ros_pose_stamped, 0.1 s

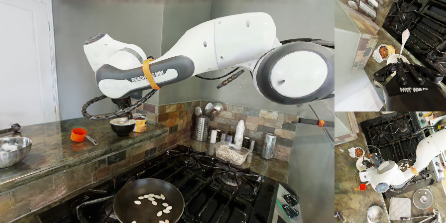R 778 49 266, 22 -57 -79, -53 61 -59, 5. Camera 225 489 444, 61 -77 -20, -77 -63 7
pose: {position: {x: 0.7779, y: 0.0487, z: 0.2659}, orientation: {x: -0.303, y: 0.896, z: -0.324, w: 0.013}}
gripper: {position: 0.0055}

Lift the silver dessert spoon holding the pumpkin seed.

pose: {position: {x: 0.7808, y: 0.0474, z: 0.2666}, orientation: {x: -0.365, y: 0.811, z: -0.457, w: -0.018}}
gripper: {position: 0.0000}
